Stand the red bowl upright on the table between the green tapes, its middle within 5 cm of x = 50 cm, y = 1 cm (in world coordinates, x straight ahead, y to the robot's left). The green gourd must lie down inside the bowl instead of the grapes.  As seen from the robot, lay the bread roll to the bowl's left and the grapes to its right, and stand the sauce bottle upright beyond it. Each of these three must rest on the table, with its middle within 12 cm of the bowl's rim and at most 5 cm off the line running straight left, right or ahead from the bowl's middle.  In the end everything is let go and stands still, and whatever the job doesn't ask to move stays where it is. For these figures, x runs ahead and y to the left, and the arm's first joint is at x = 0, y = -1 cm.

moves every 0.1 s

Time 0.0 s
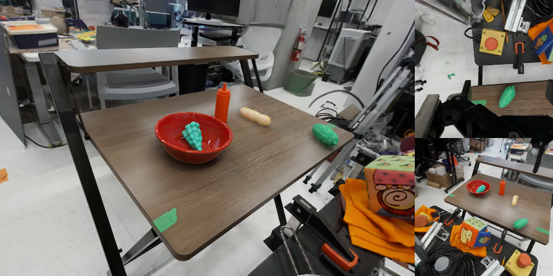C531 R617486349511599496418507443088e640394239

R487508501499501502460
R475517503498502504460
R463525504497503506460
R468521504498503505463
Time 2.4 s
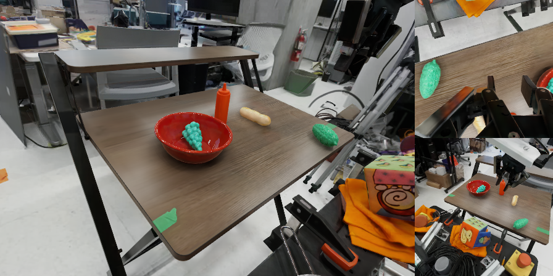C531 R565521354480597486413476458037e620390275

R466521509498501505500
R463522510498501506500
R457525511498502508500
R466520509499501506500
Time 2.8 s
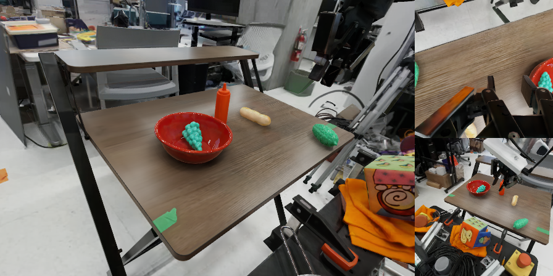C531 R556527355474595484413470460037e613392281

R465522510499501505500
R463523510499501506500
R457525510499502507500
R466520509499501506500
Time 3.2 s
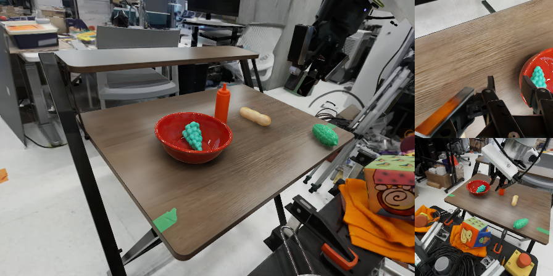C531 R547534356469594483414465463037e607395287

R465522510499501506500
R463524511499501506500
R460524511499502507500
R466521510500501506500
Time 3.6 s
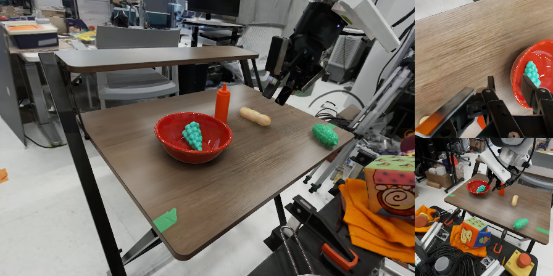C531 R537540357464592483415460465037e600399293

R469520510500501505500
R473517510500501505500
R475514510500501505500
R478512509500501505500
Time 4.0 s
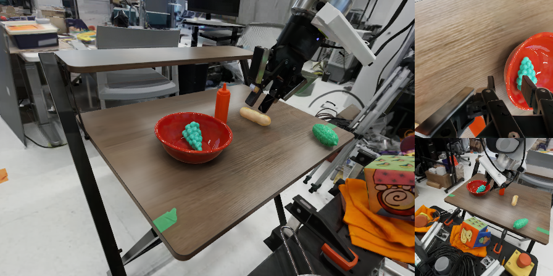C531 R531545358461590482416457467037e596403297

R481510509500501504500
R484508508501501504500
R486507508501501504500
R487506507501500504500
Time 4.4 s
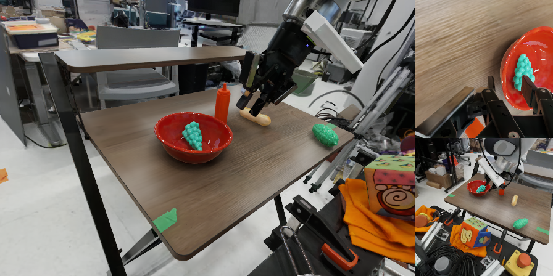C531 R527547359459589482417455467037e593405300

R488506507500500503500
R488505508500500503500
R490504507500501503500
R492502506500501503500
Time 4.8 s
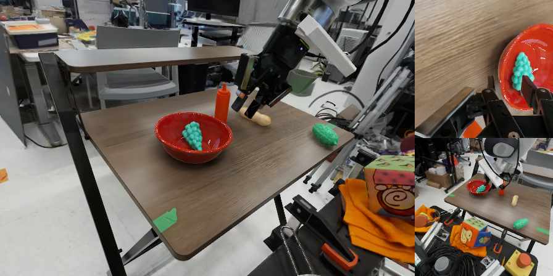C531 R525549359458589482417454468037e592406301

R494501506
R495500506
R495499506
R496500505
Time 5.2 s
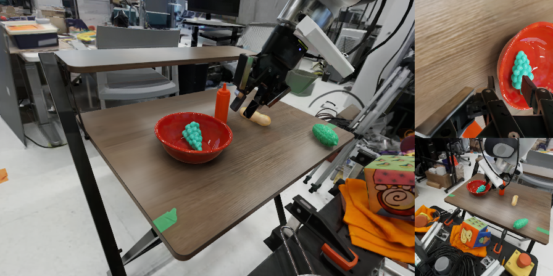C531 R524549360457588482417453468037e592407301

R497500504
R498501503
R499501502
hold
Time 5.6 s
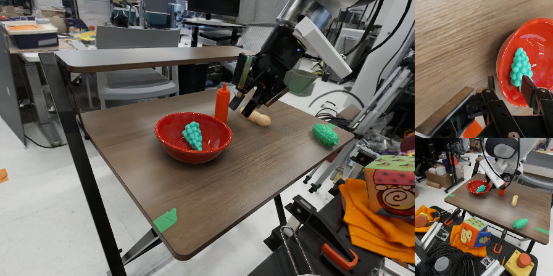C531 R524549361456588482418452468037e592407302

hold
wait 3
R495512498
R490522497
R487529496
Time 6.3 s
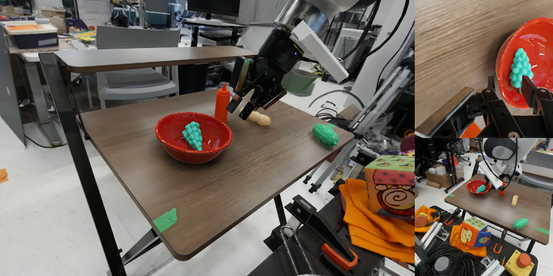C531 R523550360455588483418452468037e591408303

R489526498
R490524499
R491519501
R491516501
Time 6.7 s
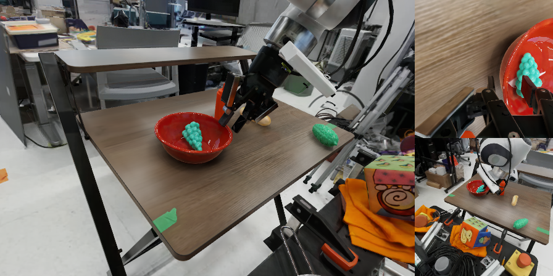C531 R519558359456588482418452468037e587413306

R492514501
R493512501
R494511501
R494510501
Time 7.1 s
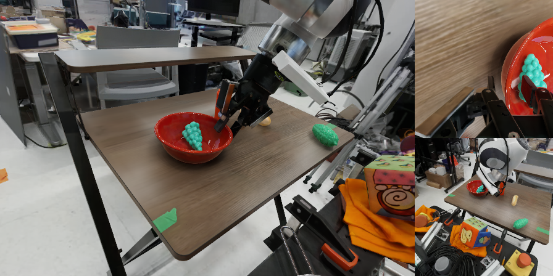C531 R518562359456588482418452468037e586415308

R495510501
R495509501
R496507501
R497504501
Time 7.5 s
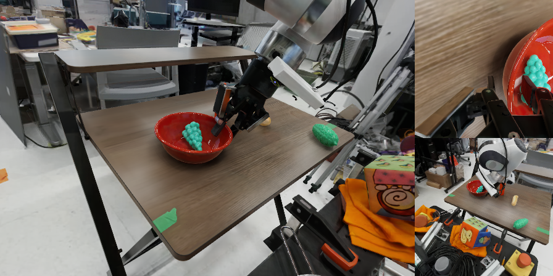C531 R516564358456588482418452468037e584417309

R498502501
hold
hold
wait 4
R500500499501500500462
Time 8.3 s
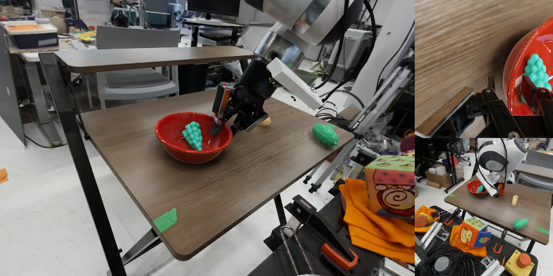C531 R516565359456588482418452468035e584418310

R500500500501500500463
R500500499500500500466
R501500499500500500475
R501500499500500500484
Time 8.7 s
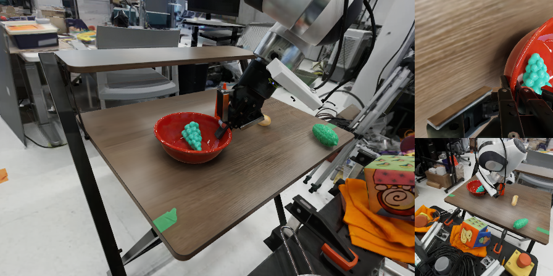C531 R516565359455588483418452468007e584417309

R501500499500500500493
R501500499500500499493
R501500499500500499493
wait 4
R507489500
R513478501
R527474504
R539470505
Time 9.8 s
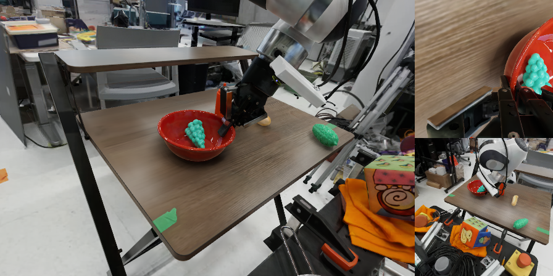C531 R519563360456589485418454467007e585416309

R543470503
R548474501
R551478501497498502493
R551482501498497502493
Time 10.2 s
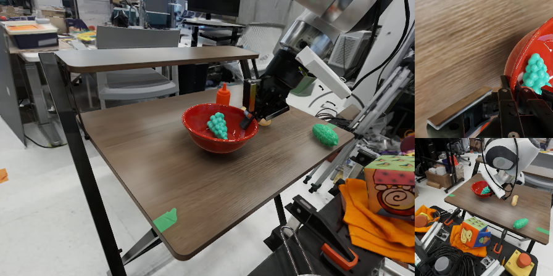C531 R531559363457589485417455469007e591411307

R552486501498497502493
R552489501498497502493
R550490500498497502493
R546494500498497502493
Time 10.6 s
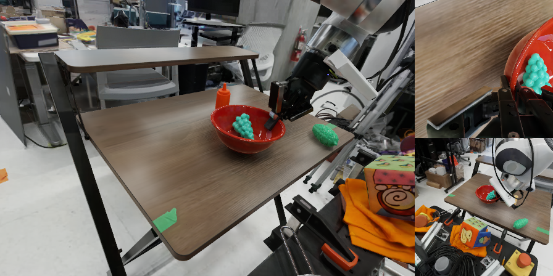C531 R546559365457589485416455469007e596409308

R541496500498497502493
R534497499498497503493
R528497499499498503493
R521496498499498503493
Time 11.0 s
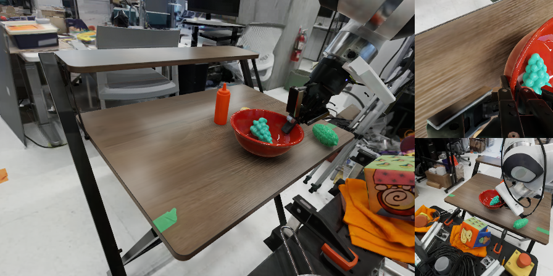C531 R556561367457589485417455469007e599409309

R514499498499498502493
R509500498498498503493
R506502498498498503493
R506504499498498503493
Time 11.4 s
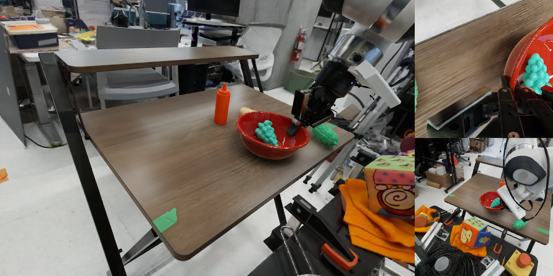C531 R559562366458589484417455468007e600409310

R506505499499498503493
R506506500499499503493
R504505502499499503493
R502502502499500503493
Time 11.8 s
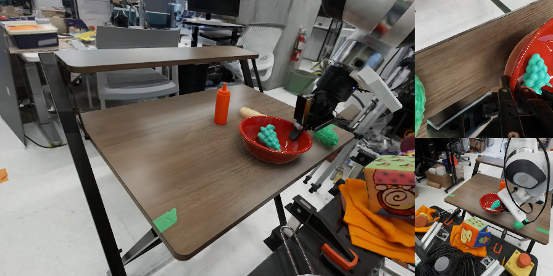C531 R561564366458589483417455467007e600410311

R501501503499500503493
R500501503499500503493
R500501503499500503493
R500501503499500503493
R500500503499500503493
R500500503
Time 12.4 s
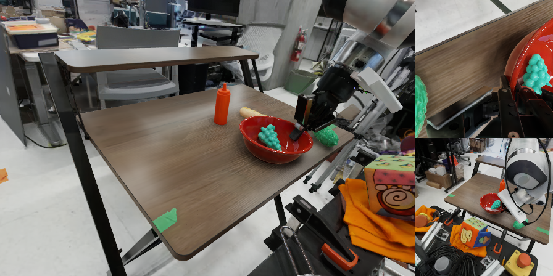C531 R561564366457589483417454468007e600410312

R499500502
R497499501
R496498500
R496498500
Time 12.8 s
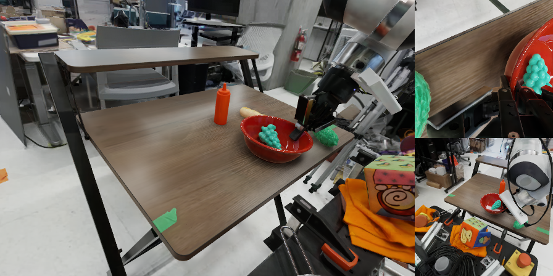C531 R562565367456588483418453468007e601411313

R497498499
R499498499
hold
hold
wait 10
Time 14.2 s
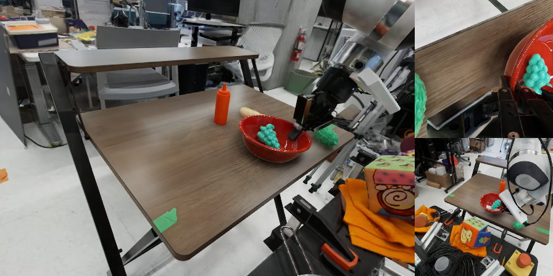C531 R561565366456588483418452468007e601411313

R501499500500500500540
R501499500500500500540
R501499499500500500540
R501500499500500500540
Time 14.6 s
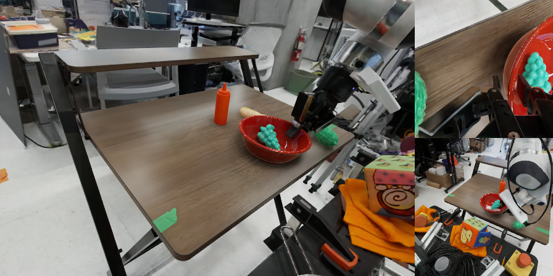C531 R561564367455588483418452468031e601411313

R501500498500500500539
R501501498500500500530
R501501499500500500522
R500501500500500500513
